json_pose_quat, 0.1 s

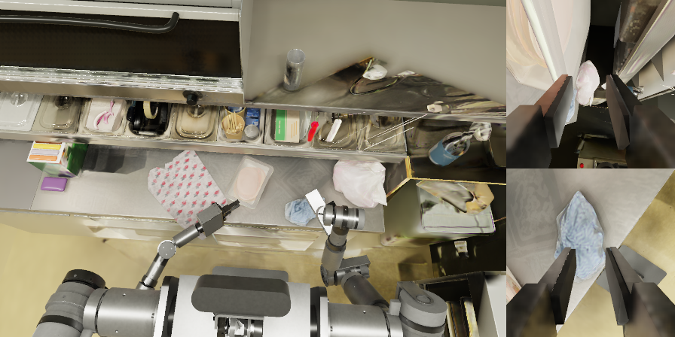R 359 -238 168, 30 -10 -95, -82 -54 -20, 20. L 387 66 85, 63 -77 -9, 12 -2 99, 22. Camera 37 -19 1315, 38 2 -92, 7 -100 0
{"right": {"position": [0.359, -0.238, 0.168], "rotation": [0.027, -0.863, 0.479, -0.158], "gripper": 0.020}, "left": {"position": [0.387, 0.066, 0.085], "rotation": [0.644, 0.686, 0.274, 0.200], "gripper": 0.022}}

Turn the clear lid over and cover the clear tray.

{"left": {"position": [0.380, 0.075, 0.093], "rotation": [0.640, 0.698, 0.254, 0.196], "gripper": 0.050}}
